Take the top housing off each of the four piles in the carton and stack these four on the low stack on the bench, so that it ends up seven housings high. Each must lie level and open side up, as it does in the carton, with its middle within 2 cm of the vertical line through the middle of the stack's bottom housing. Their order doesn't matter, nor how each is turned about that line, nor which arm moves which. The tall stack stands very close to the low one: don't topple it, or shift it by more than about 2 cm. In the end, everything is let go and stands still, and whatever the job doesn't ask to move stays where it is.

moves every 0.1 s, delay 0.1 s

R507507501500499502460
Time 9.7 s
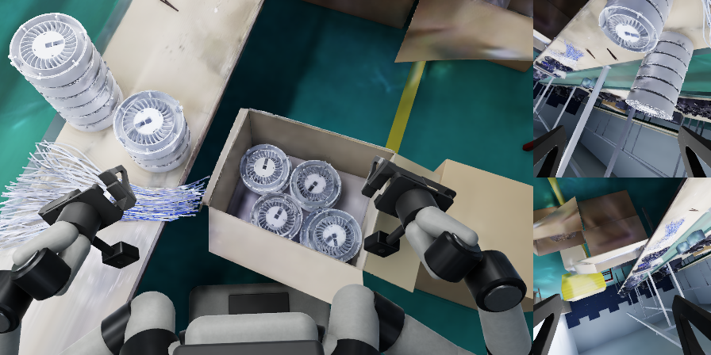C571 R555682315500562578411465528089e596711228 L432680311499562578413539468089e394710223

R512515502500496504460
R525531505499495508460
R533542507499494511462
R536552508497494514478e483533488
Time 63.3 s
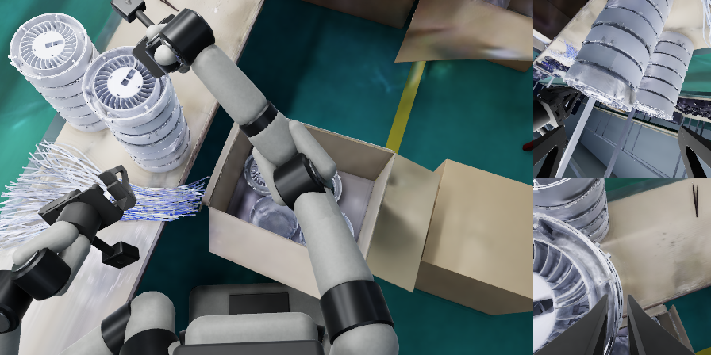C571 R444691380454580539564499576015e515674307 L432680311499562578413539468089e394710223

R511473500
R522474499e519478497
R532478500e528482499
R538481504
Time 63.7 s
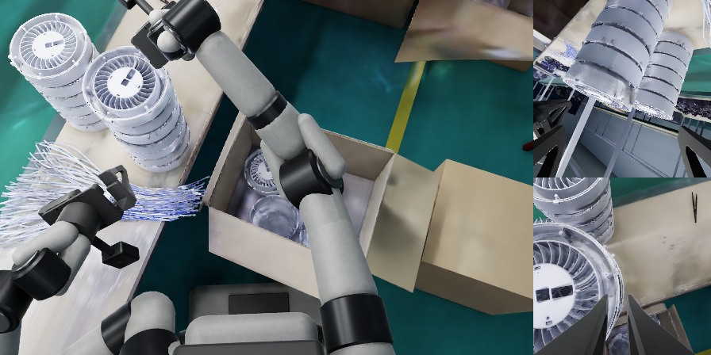C571 R450681379452579538563501577015e519665306 L432680311499562578413539468089e394710223

R530485503
R519491499
R508496497
R501498497e505493497
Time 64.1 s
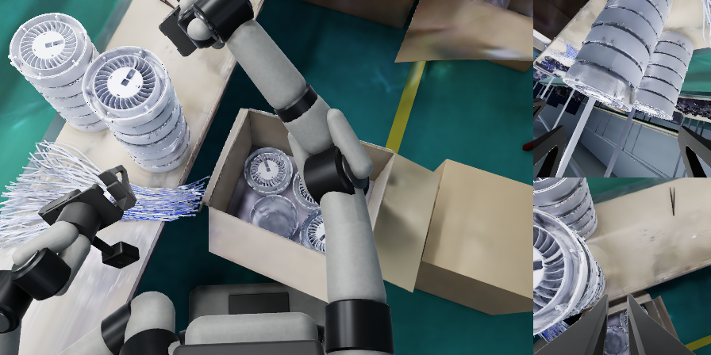C571 R460677381454579541565499576015e526663306 L432680311499562578413539468089e394710223

R498499497e502493497
R501497501
R504498503
R502499502
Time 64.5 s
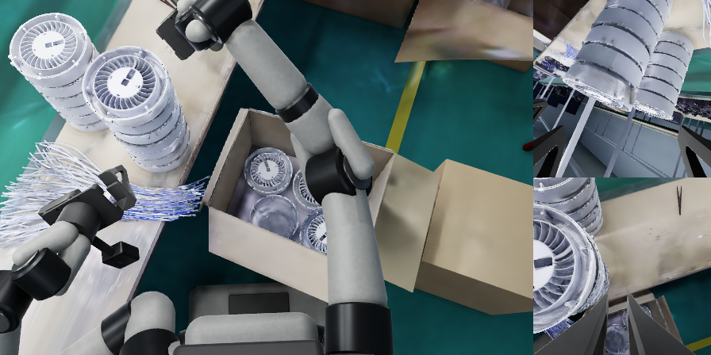C571 R458677379453579539564500577015e527661305 L432680311499562578413539468089e394710223

hold
hold
hold
hold
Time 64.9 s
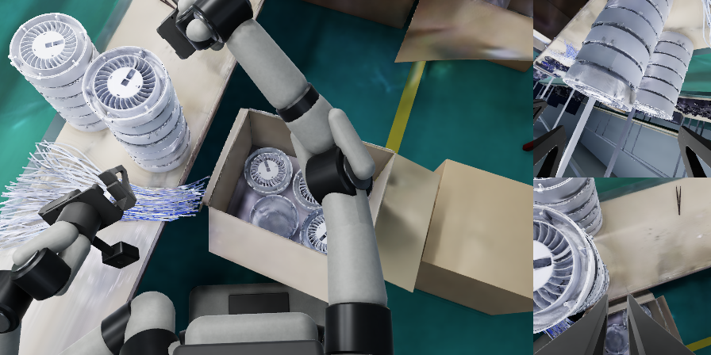C571 R458677380453579539564500577015e527661305 L432680311499562578413539468089e394710223

hold
hold
hold
hold
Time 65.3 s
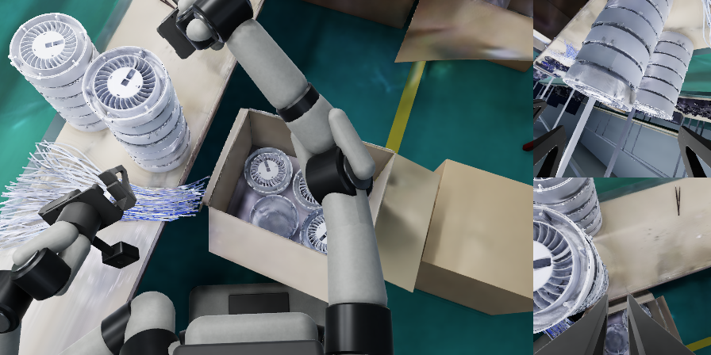C571 R458676380453579539564500577015e527661305 L432680311499562578413539468089e394710223

hold
hold
hold
hold
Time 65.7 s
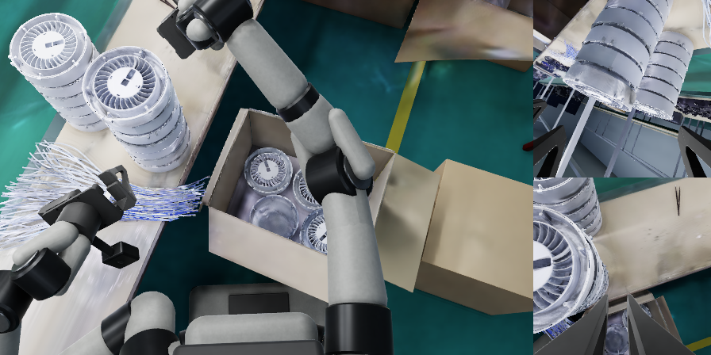C571 R458676380453579539564500577015e527661305 L432680311499562578413539468089e394710223

done
